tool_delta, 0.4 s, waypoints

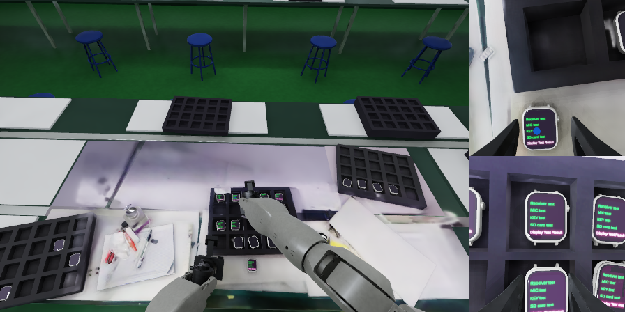R 88 957 468, 10 93 36, 99 -13 6, 39. L -79 931 230, 5 90 44, 99 0 -11, 45. Base. Camera 976, 0 78 62, 100 -1 0

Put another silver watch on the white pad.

R500500502507500502488 L500500500500500500499 B500500500
